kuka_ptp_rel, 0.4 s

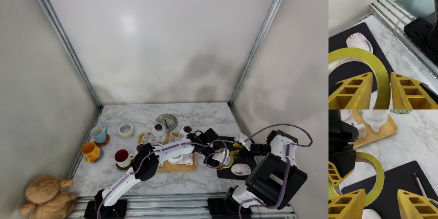R joints -44 82 61 -79 -45 -113, 229 -362 165, 42 58 -70, 87 -49 11, 41. L joints -64 145 131 -37 40 49, 166 -296 112, -38 -70 -60, -82 55 -12, 22. Camera -116 -2 841, 69 1 -72, -1 -100 -2

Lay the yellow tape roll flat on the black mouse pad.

R: PTP_REL {A1 3.05, A2 0.28, A3 -4.28, A4 6.50, A5 -1.96, A6 4.30}
R: GRIP(39.6)
L: PTP_REL {A1 -0.03, A2 -0.03, A3 -0.09, A4 -0.01, A5 0.16, A6 -0.04}
L: GRIP(0.0)
